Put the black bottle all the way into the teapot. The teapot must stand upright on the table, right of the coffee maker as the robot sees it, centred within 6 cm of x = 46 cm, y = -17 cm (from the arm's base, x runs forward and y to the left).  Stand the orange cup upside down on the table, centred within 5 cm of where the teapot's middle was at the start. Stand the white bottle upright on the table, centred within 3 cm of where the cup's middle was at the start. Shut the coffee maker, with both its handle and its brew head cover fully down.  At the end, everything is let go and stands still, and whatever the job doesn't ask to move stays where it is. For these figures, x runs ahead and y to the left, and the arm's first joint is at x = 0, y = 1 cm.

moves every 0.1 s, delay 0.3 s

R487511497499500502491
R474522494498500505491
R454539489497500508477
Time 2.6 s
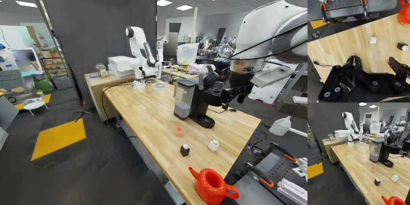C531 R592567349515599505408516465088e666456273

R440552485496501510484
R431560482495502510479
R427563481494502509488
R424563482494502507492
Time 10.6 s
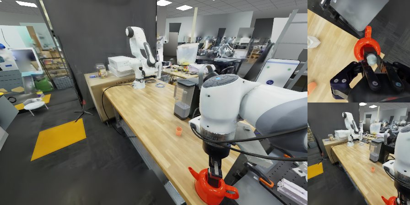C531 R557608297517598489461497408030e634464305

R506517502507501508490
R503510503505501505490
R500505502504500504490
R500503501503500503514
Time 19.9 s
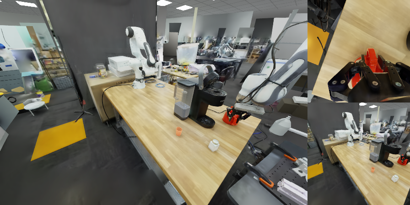C531 R648628395499600501409499542041e670470333

hold
hold
hold
hold
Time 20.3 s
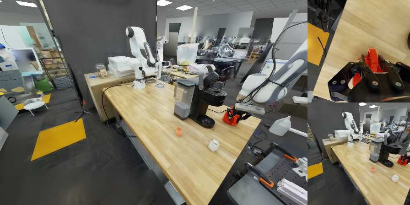C531 R648628394499600501410499543040e670470334

hold
hold
hold
R501483500
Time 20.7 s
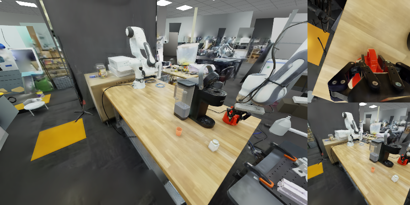C531 R648628394499600500410499543040e671469333

R500467500
R501441506501498499500
R502421511501495499500
R502415529501486498493
R501418544501478498493
R498426557501473499490
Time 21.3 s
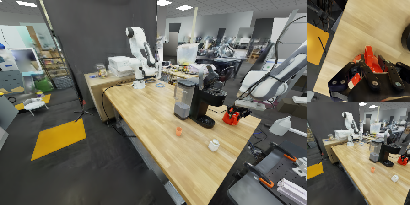C531 R647620396498600499409499542040e671466328

R494434564500471501495
R487439566499470502491
R481441566498470503494
R469442563498471503491
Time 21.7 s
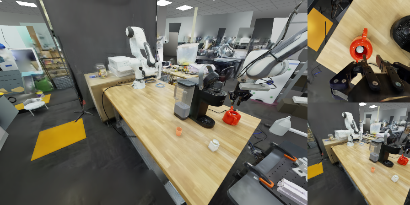C531 R648598407502600501403502525032e667460316

R461443561498472503495
R452443555498473502491
R445443551499474502494
R439444546499476501491
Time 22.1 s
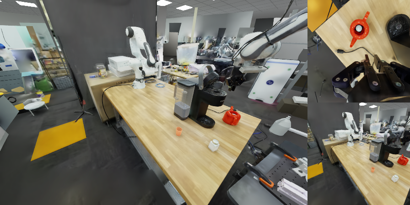C531 R644575427502600501400502491019e668462319

R436445542499477501495
R430450538499479501491
R426454534499481502495
R418467525499485502500
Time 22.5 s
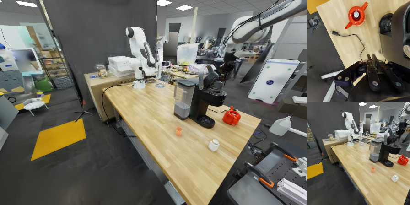C531 R629556439502600501406502466008e666466327

R411479516499489502500
R411493502499493502500
R413502491499497501500
R437506474
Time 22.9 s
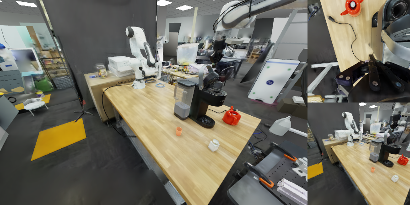C531 R608540445501600501414502450000e661472336

R460505461
R491502455
R513499451
R525496448501503501500
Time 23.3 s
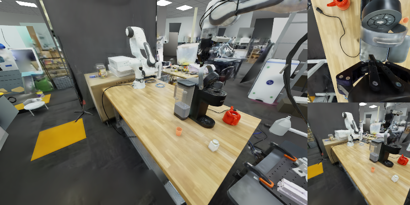C531 R587539441500600500417500445000e652478341

R532495445502503501500
R535498441
R538502437
R538508436
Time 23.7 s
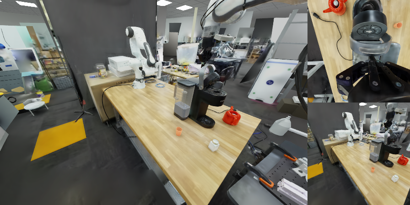C531 R585537429500600499416499445000e655470331

R538513437
R536519440
R536524443
R534531449
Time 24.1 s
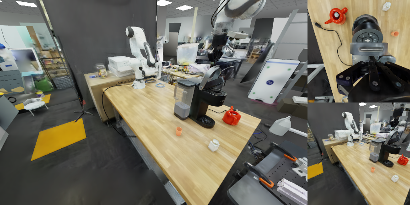C531 R594536415500600498416499446000e657460314

R532536453503501501500
R528539461503501501500
R523541468504501502500
R516537477504501502500
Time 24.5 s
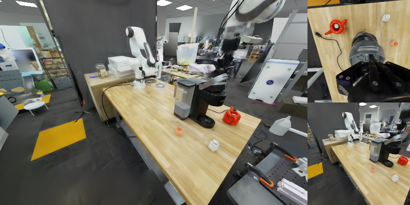C531 R602543400501600497416500446000e656456297

R510532484504500503500
R505524491504500503500
R501518496503500504500
R499513499503500504500
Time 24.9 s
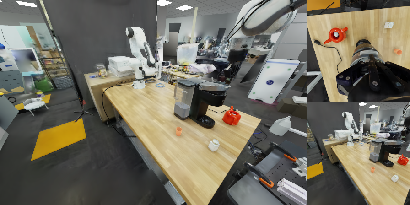C531 R609554391503600497416501446000e655456287

R497510501503500504500
R496508502503500504500
R495508502503500504500
R495506502503500504500
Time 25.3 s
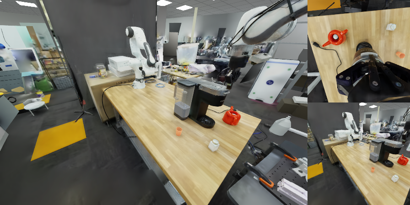C531 R611560389504600498416502446000e654456286

R494505502503500504500
R494505502503500504500
R494505502503500504500
R494505502503500504500
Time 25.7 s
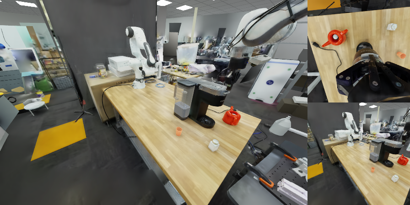C531 R612561389504600498416502446000e654456286

R494505502503500504500
R494505502502500504500
R494505502502500504500
R494505502502501504500
R494505502502500503500
R494505502501500503500
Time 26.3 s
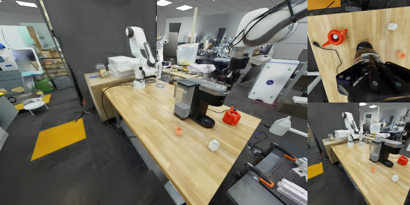C531 R612561389504600499416502446000e655456285

R494505502
R494505502
R501500489501498502500
R507495476500496501500
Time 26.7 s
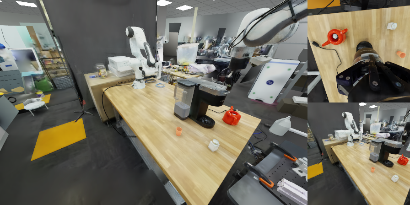C531 R612561389503600499416502446000e655456284

R500499463498481494516
R494503454496466487516
R484507454494455482526
R480510459494449479517
R477513466494447478524
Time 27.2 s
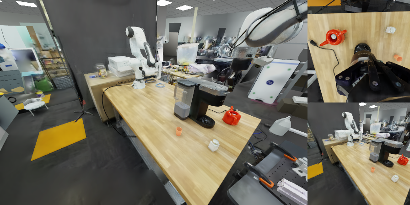C531 R612562385502600498419501441004e655456282

R475517472494447477515
R469522479495448477529
R462525485496448477520
R452530493499450477516
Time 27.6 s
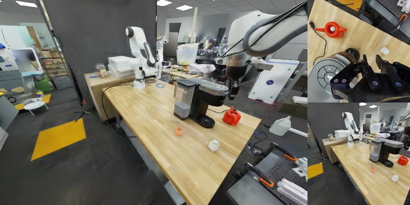C531 R605566370521598499458508410030e654456279

R444534498501451478507
R435541505503454479500
R429547509506457481500
R424554514508461484500
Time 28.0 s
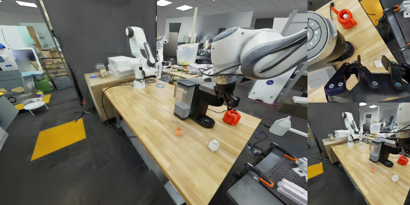C531 R594576362543588519521510403061e650457290

R421559517510463486500
R420561521512465487500
R421561523513466487500
R423561523514468488500
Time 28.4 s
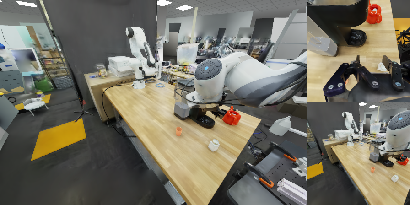C531 R576588362543576548568507427063e641464313

R426561523515469488500
R443553520512477491500
R459546517509485494500
R474527515506493497500
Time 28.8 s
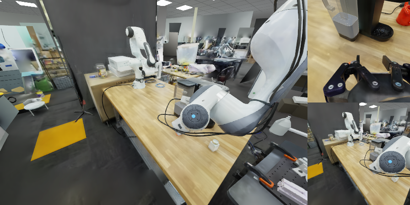C531 R555607365529565570591503459063e623481327

R482510515504497499500
R486498514504499500500
R488492513504500500500
R490492511504500500500
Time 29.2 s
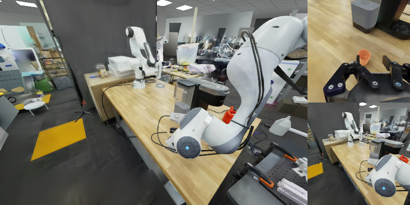C531 R546622366521559578597499475063e612495330

R492493509504499500500
R493496507503499500500
R496499504
R498501502
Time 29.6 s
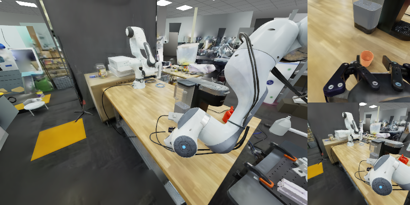C531 R544621368521558579597499475063e611496330

hold
hold
hold
hold
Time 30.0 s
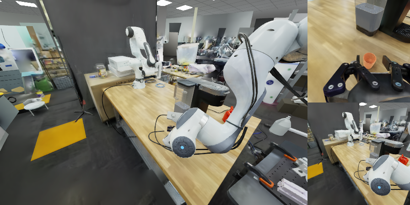C531 R542621370520556580597499476063e610496329

hold
R502509503
R503519506
R503528508
R503534509
R501535507
R499534506499501503500
